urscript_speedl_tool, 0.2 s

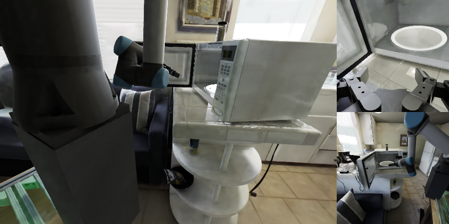R 29 124 741, 74 43 51, 53 10 -84, 82. Camera 857, 2 43 90, 100 -4 0

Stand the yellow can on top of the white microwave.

speedl(in_tool([-0.279, 0.020, -0.004, 0.42, -0.19, -0.07]), a=5)
rq_move(7)
